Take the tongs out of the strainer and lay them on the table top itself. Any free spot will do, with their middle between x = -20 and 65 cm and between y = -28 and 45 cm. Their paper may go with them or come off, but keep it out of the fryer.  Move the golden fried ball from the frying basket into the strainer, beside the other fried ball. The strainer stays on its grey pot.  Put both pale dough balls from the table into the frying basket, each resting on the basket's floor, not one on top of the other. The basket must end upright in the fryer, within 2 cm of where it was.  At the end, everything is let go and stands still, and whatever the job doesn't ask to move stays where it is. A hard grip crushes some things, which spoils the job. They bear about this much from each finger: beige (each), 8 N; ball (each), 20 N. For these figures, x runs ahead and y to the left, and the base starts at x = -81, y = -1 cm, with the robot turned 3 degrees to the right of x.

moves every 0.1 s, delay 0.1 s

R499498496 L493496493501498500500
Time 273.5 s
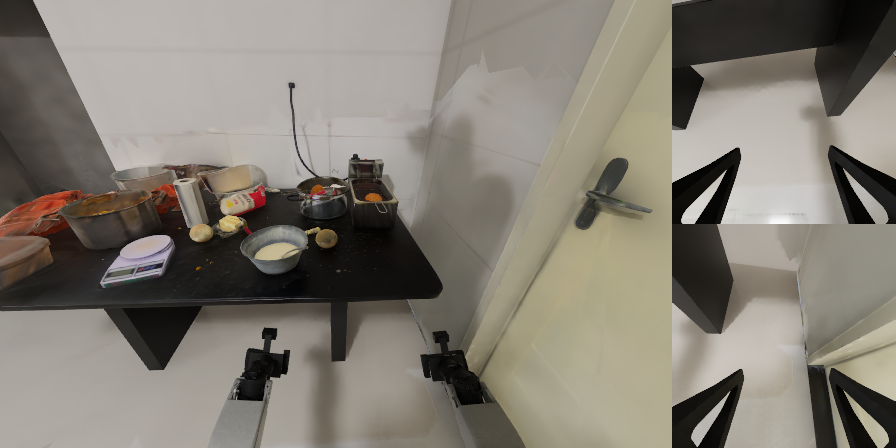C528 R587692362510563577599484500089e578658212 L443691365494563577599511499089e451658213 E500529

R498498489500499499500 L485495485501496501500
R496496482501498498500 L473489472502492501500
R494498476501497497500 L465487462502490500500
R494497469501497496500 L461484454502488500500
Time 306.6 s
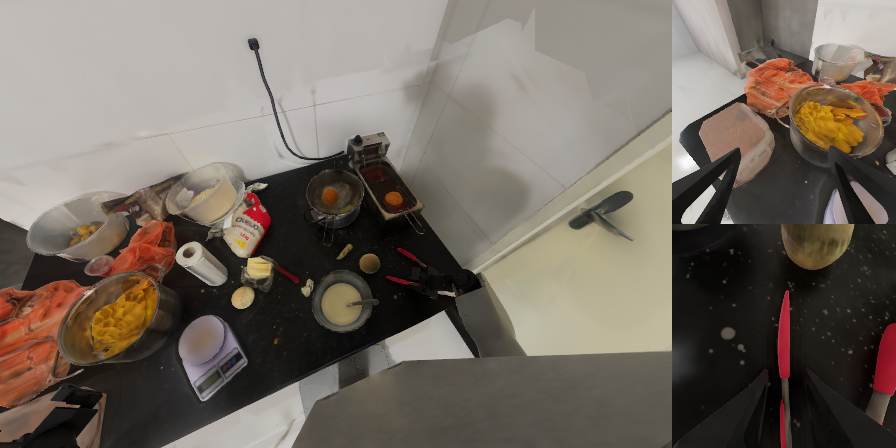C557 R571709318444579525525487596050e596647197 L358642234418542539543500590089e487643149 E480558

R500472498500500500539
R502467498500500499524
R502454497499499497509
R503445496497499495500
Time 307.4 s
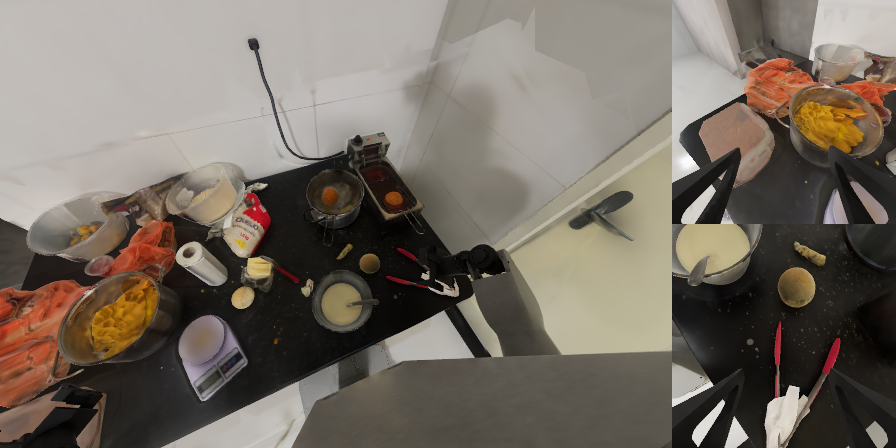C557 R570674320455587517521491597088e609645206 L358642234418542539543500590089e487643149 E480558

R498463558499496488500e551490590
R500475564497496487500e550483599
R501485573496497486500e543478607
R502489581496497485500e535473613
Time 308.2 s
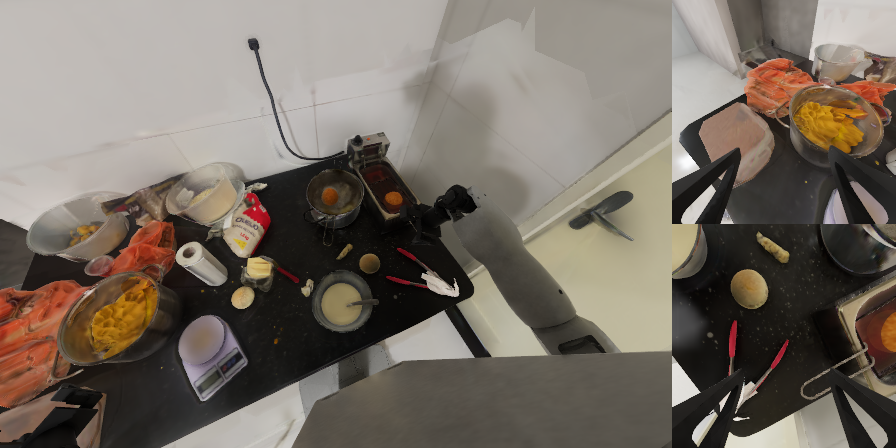C557 R566666352472595510511493599088e626639252 L358642234418542539543500590089e487643149 E480558

R506490603495498483500e495453617
R507489608495499482500e487450618
R507489613496499482500e479447618
R508489618496499481500e470444618
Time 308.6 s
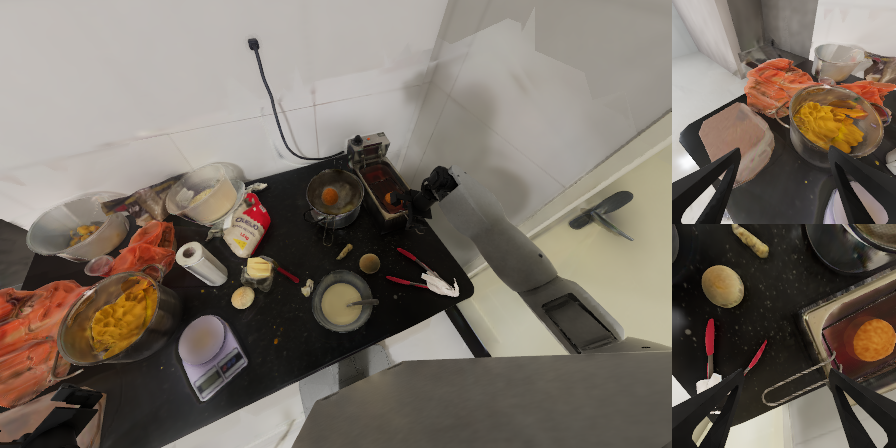C557 R564667367479598506507495600088e625634270 L358642234418542539543500590089e487643149 E480558

R509494621495499480500e461442617
R510498623495498479500e451440617
R511504612496499481500e453445604
R513510601496499482500e455449591
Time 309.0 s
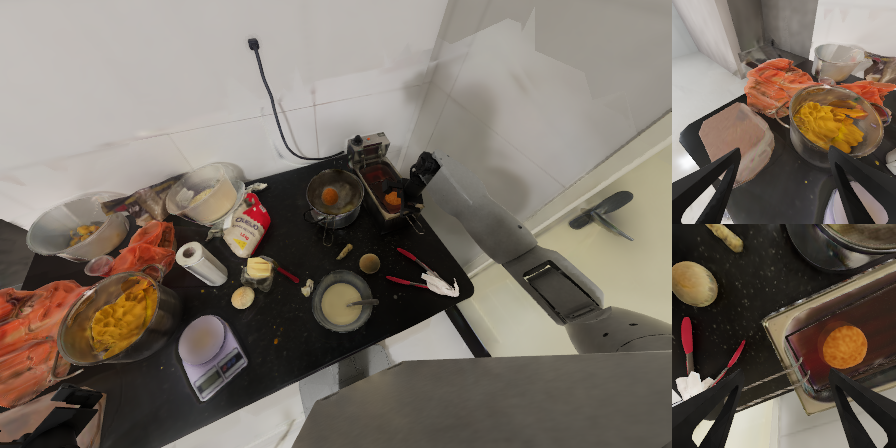C557 R562669381486599502505498600088e620628285 L358642234418542539543500590089e487643149 E480558

R514506587498500485500e462454577
R514502573498501487500e469460563
R513497558499501490500e476467549
R512494544500501493500e482474536
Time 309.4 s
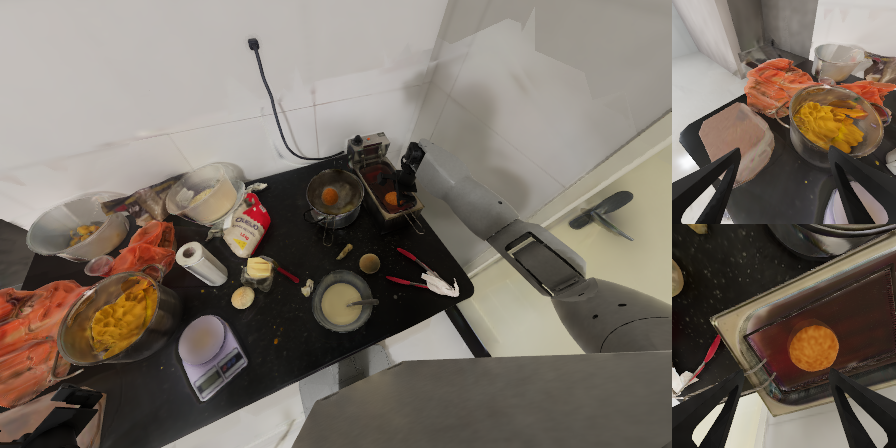C557 R564672396496600500504500600088e614621298 L358642234418542539543500590089e487643149 E480558

R508493529500501496500e489482523
R504492513
R501495503
R502502498
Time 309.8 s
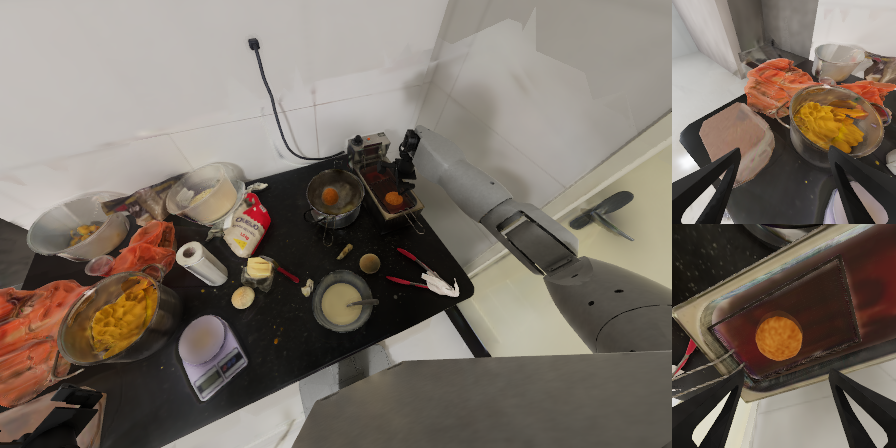C557 R565669405499600502505498600088e611616305 L358642234418542539543500590089e487643149 E480558

R503503497
R502502497
R502502497
R502502498
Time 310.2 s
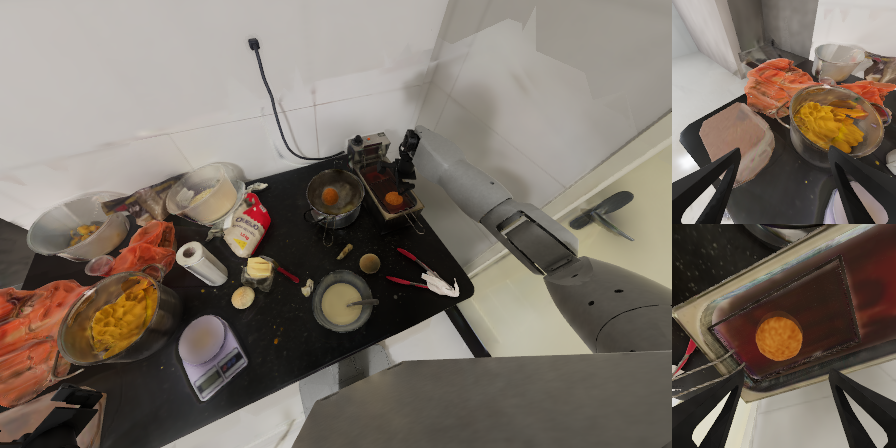C557 R565669404499600501505499600088e611616305 L358642234418542539543500590089e487643149 E480558

hold
hold
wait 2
R498510498
R496522497500499500500
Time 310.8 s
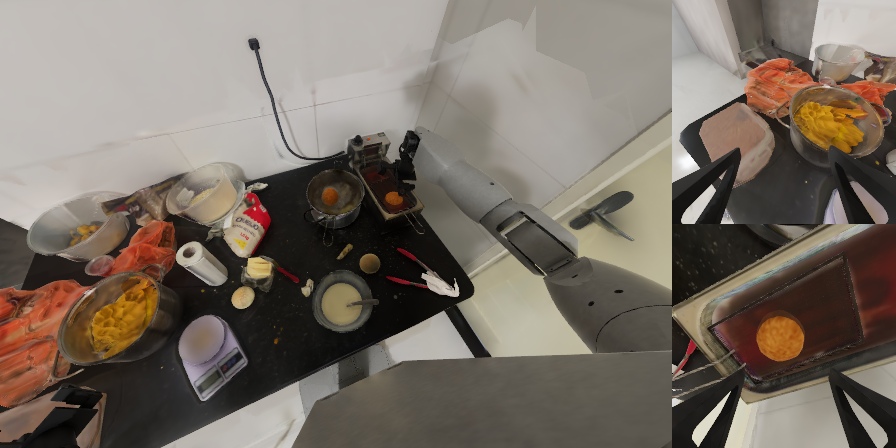C557 R566670404499600501505499600088e610617305 L358642234418542539543500590089e487643149 E480558

R495532496
R494535494
R495528496e495502499
R496521498e497499501
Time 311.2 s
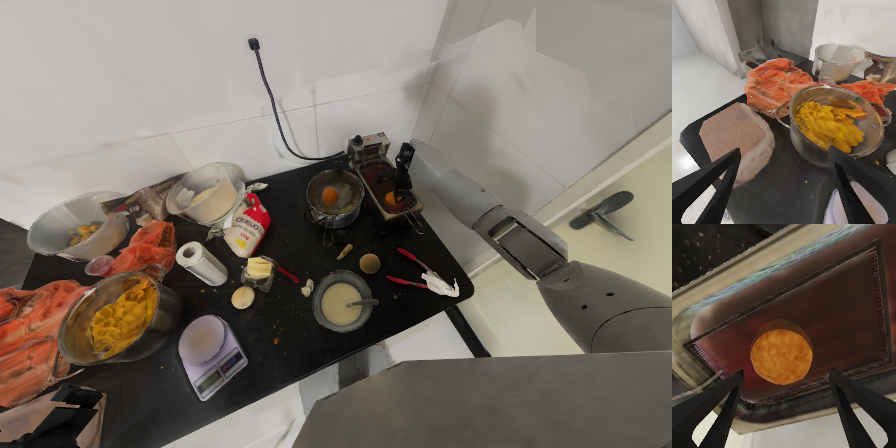C557 R564684402499600500504500600088e607620303 L358642234418542539543500590089e487643149 E480558

R500514501
R502511504
R500505503
R498501501
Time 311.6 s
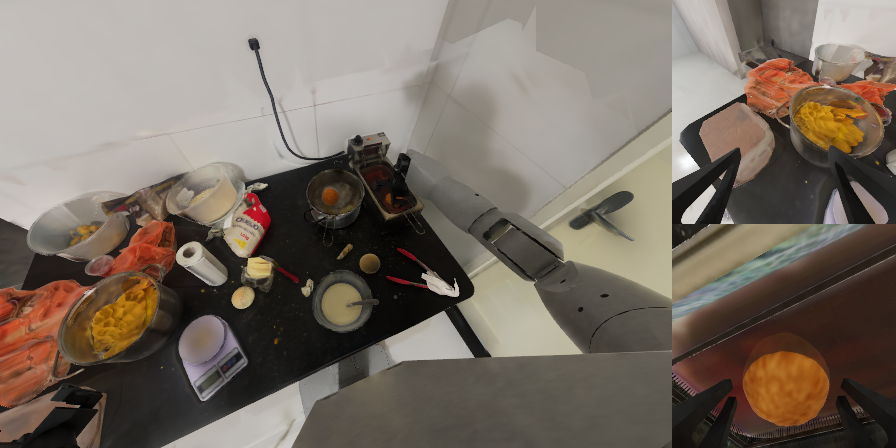C557 R566691402500600499505501600088e606621303 L358642234418542539543500590089e487643149 E480558

R497497501
R498497501
R498497502
R498496502
R498497501
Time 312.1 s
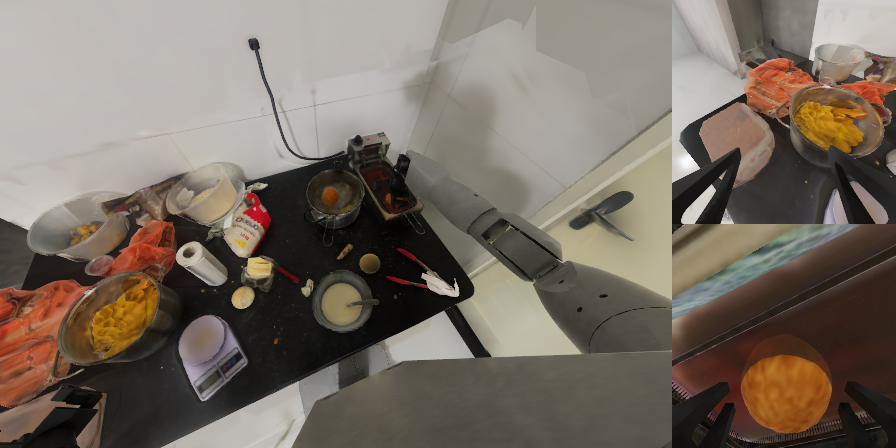C557 R565692401500600499504501600088e606621303 L358642234418542539543500590089e487643149 E480558

R499497501
R499497501
R499497501
R499498501
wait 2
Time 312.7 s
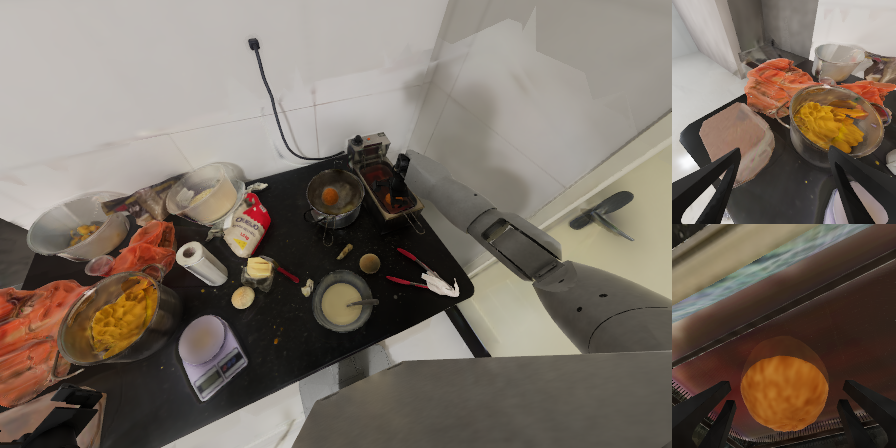C557 R564691402499600499504501600088e606621303 L358642234418542539543500590089e487643149 E480558

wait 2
R501498500500500499495
R501498500500500500495
R501498501501500500495
R501499500500500500495
R500499499500500500495
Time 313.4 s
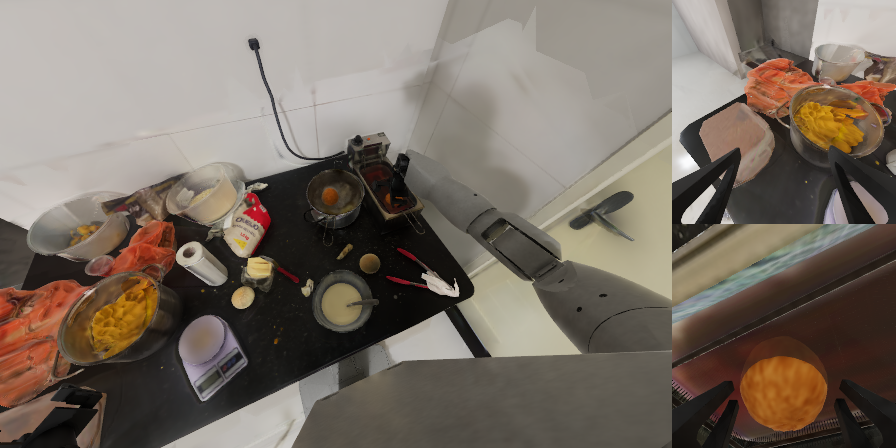C557 R564691402499600500504500600081e606621303 L358642234418542539543500590089e487643149 E480558

R500498499500500500495
R501499500500500500495
R500499500500500500495
R500499500500500500495
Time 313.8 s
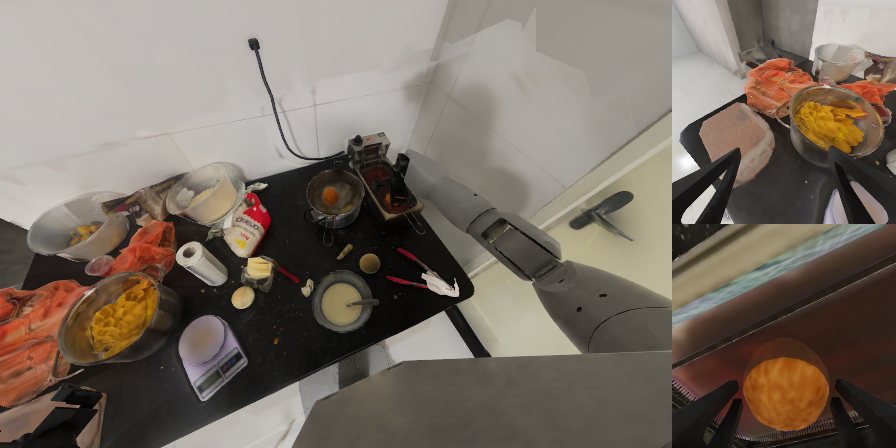C557 R564691402499600500504500600076e606621303 L358642234418542539543500590089e487643149 E480558

R500498500500500500495
R500499500500500500495
R500499500500500500495
R499490501500500500508
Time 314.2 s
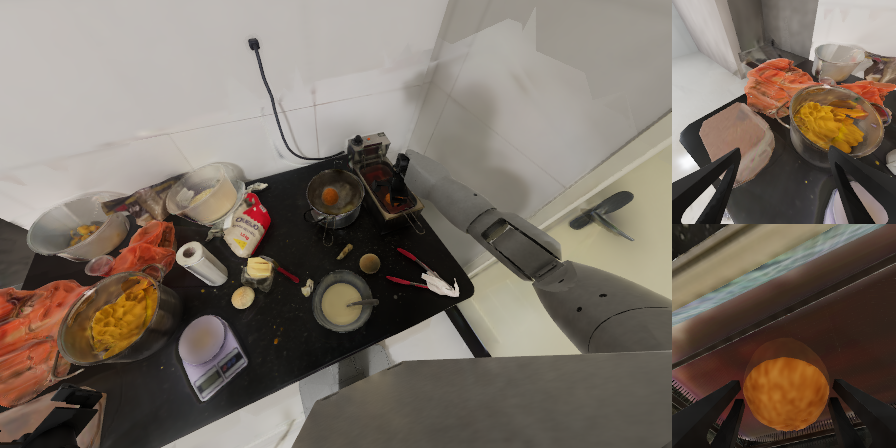C557 R564691402499600500504500600073e606621303 L358642234418542539543500590089e487643149 E480558

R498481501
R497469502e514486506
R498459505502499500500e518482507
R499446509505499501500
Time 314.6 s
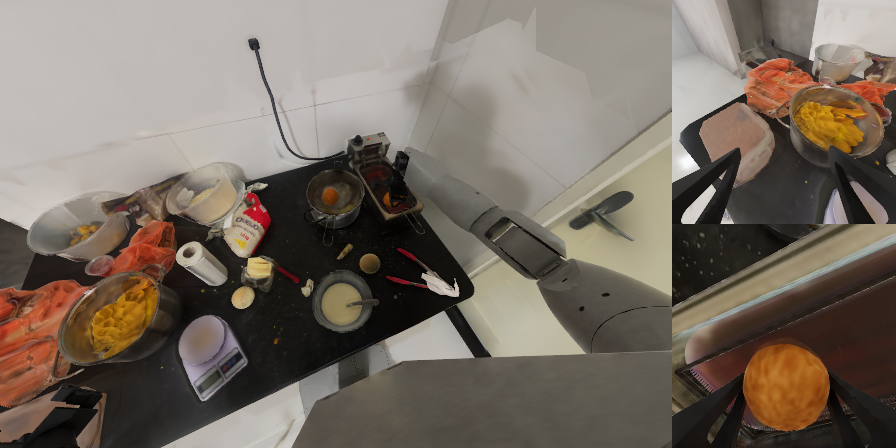C557 R562684400499600498502502600073e609618304 L358642234418542539543500590089e487643149 E480558

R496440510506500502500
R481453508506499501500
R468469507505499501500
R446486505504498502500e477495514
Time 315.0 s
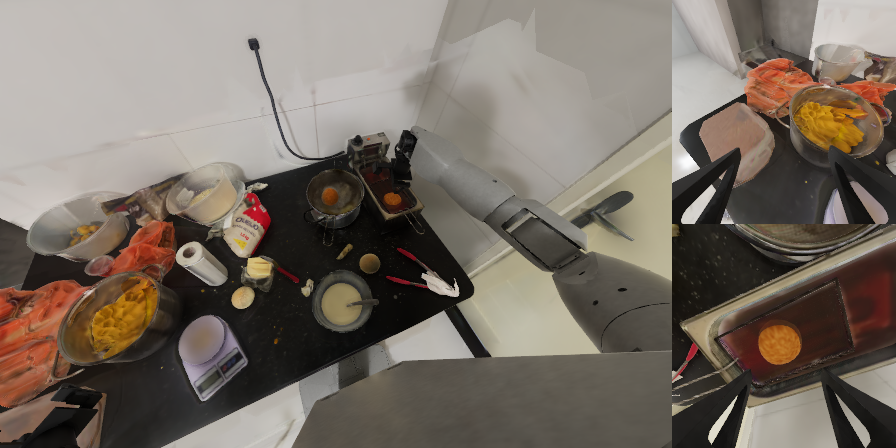C557 R558665405499600507503493600072e611614307 L358642234418542539543500590089e487643149 E480558

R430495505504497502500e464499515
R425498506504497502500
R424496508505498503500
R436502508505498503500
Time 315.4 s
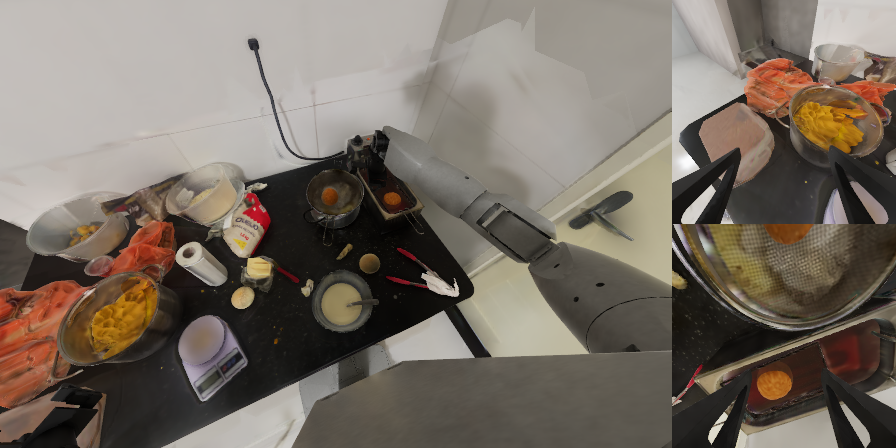C557 R531666407496599513500487599072e597615312 L358642234418542539543500590089e487643149 E480558

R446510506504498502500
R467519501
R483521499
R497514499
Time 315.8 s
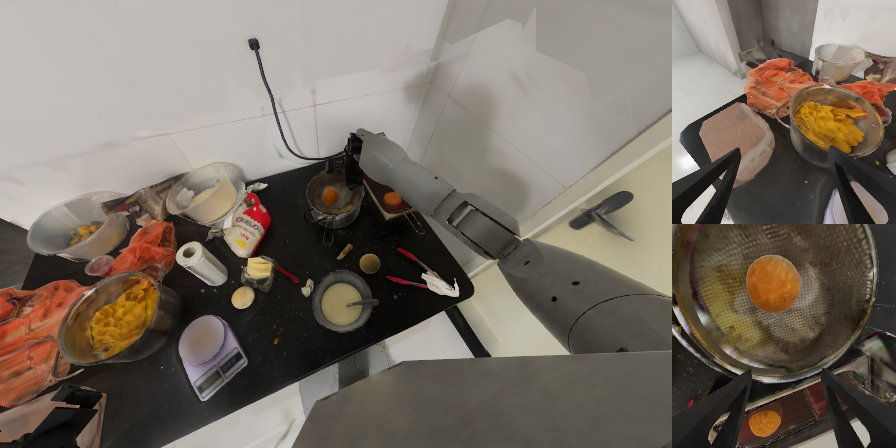C557 R515670409493598518498482598072e584616313 L358642234418542539543500590089e487643149 E480558

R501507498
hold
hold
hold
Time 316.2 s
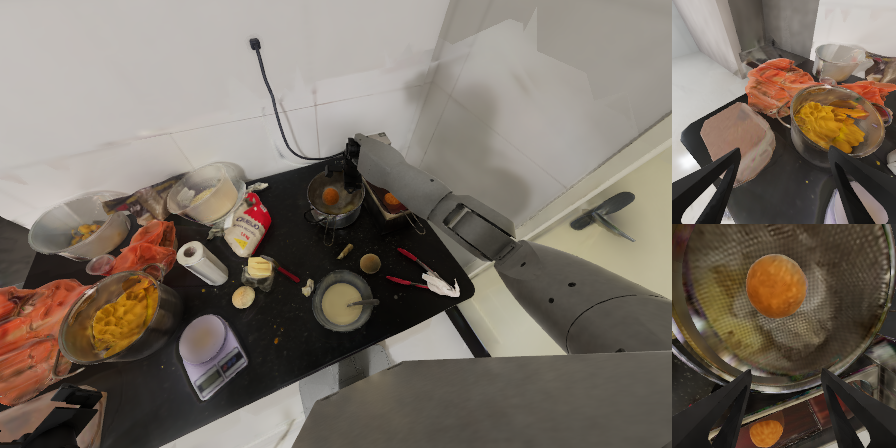C557 R515672409494598517499483599072e584617313 L358642234418542539543500590089e487643149 E480558

R511497498498501500518
R522494496497501500518
R544491495496502499511
R560490494494503498500
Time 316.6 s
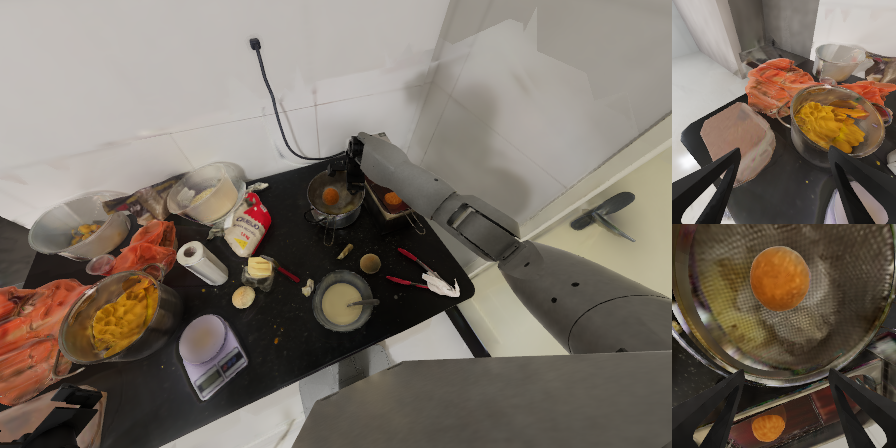C557 R522670407494599513499486599088e590616312 L358642234418542539543500590089e487643149 E480558

R572489492493503497500
R577487492494503497500
R570493491494502497500
R563499491494502497500
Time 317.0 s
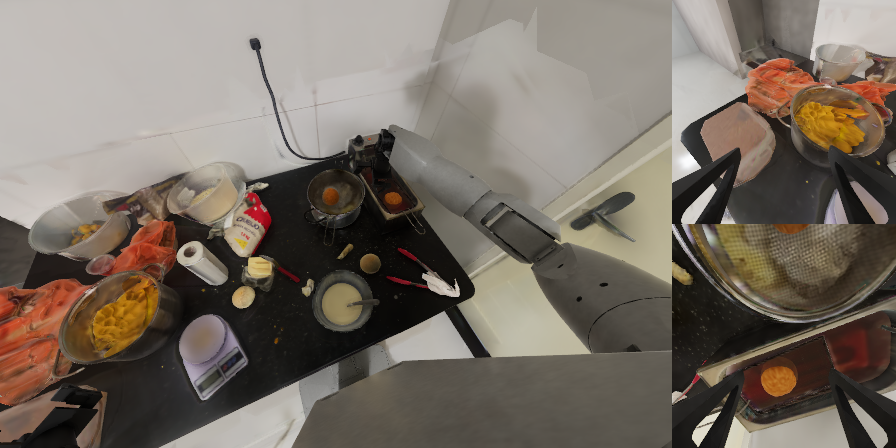C557 R550666404497600505502496600088e606613310 L358642234418542539543500590089e487643150 E480558

R541510493496502498500
R522519494497501499500
R506515495e504497499
R499507496e503495502
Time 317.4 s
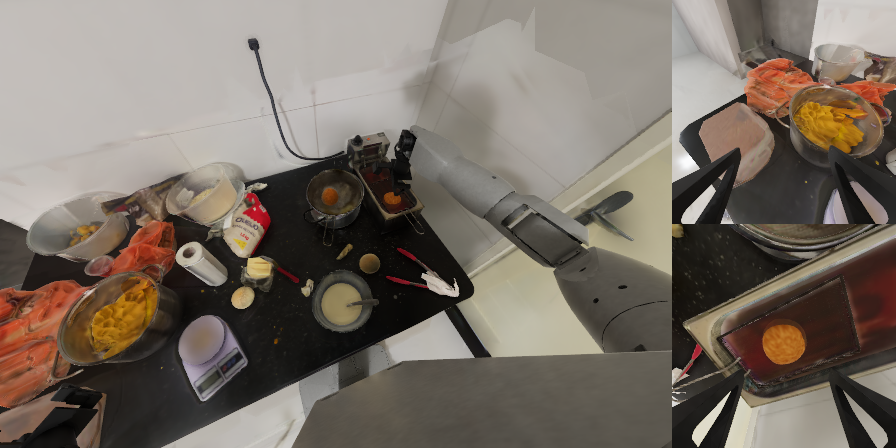C557 R561671402498600500504501600088e614612308 L358642234418542539543500590089e487643149 E480558

hold
R501493504
R501493504
R501496502
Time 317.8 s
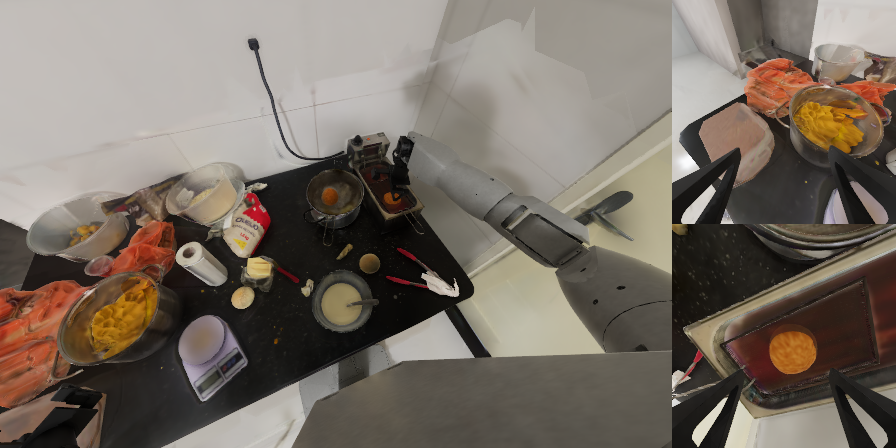C557 R560672401498600498503502600088e614612307 L358642234418542539543500590089e487643149 E480558

R500498500
R500497500
R500498500
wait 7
R504509503
R508520506501500499500
R508529504
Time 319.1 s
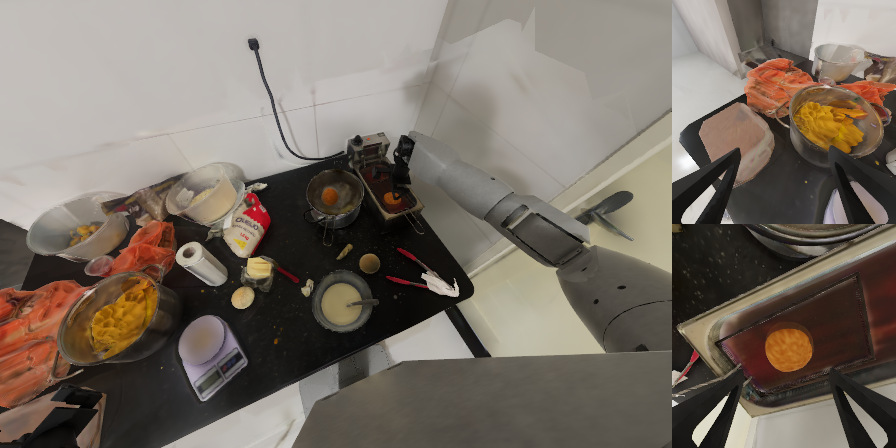C557 R563675403499600501504499600088e613612307 L358642234418542539543500590089e487643149 E480558

R502532500
R498528497
R498525495
R498522496
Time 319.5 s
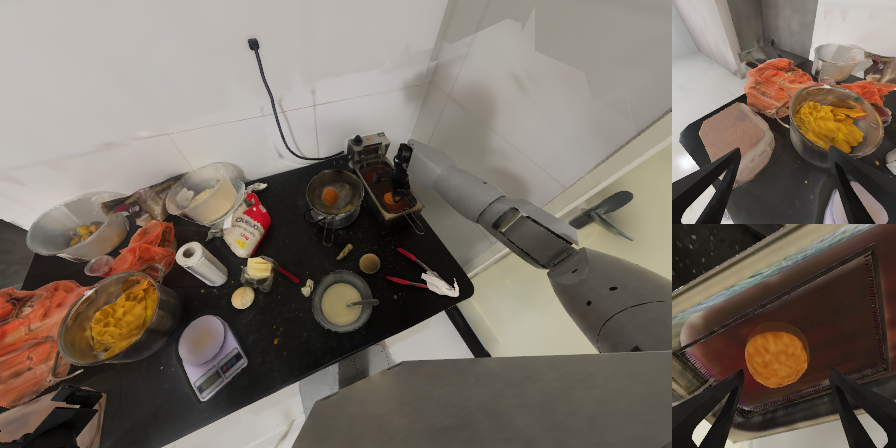C557 R564684405500600501504499600088e610615307 L358642234418542539543500590089e487643149 E480558

R498520497
R498513497
R498507497
R499502496
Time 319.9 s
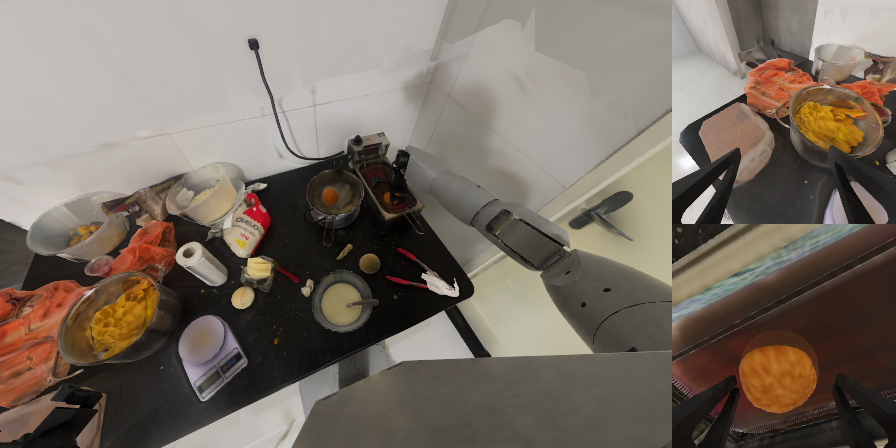C557 R564689405499600501504499600088e608616307 L358642234418542539543500590089e487643149 E480558

R499501498
R500502497
R499501498
R499501498
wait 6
R499500499500500500495
R498502498500500500495
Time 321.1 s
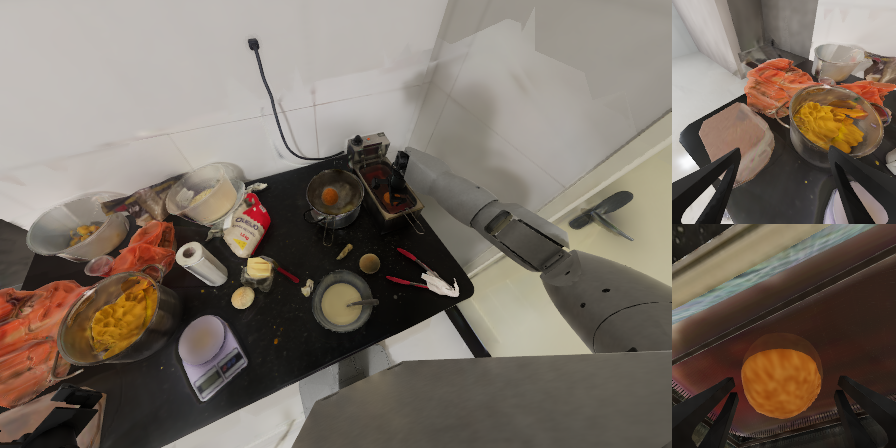C557 R563690404499600501504499600087e608617307 L358642234418542539543500590089e487643149 E480558

R497503497500500500495
R497504497500500500495
R498502498500500500495
R499500499500500500495
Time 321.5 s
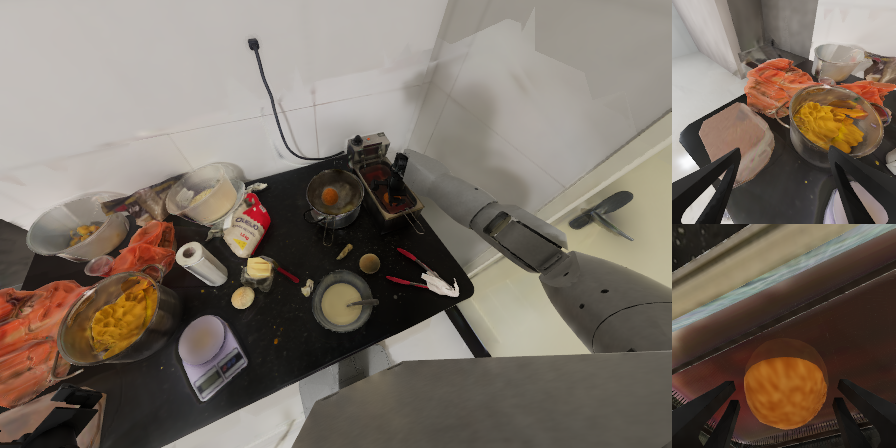C557 R562691403499600501504499600079e607617306 L358642234418542539543500590089e487643149 E480558

R500499500500500499495
R500498500500500499495
R500498499499500500495
R500498499499500500495
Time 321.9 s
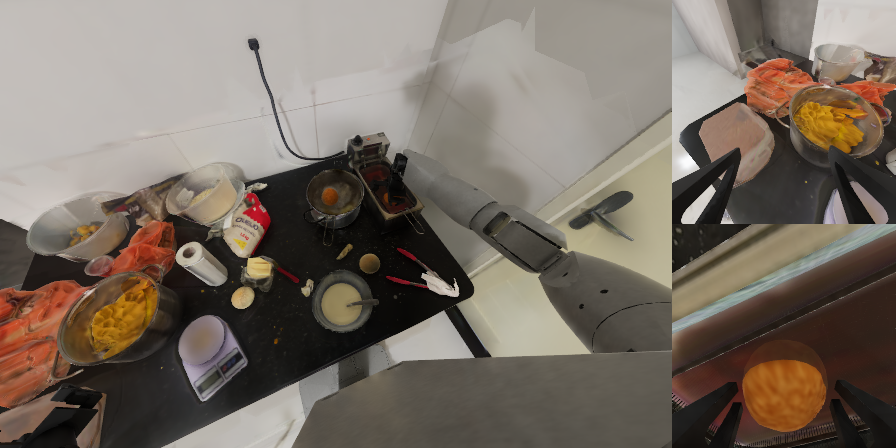C557 R562691403499600501504499600074e607617306 L358642234418542539543500590089e487643149 E480558

R500498500500500500495
R500499500500500500507
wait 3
R500498500
R499489501
R499480502
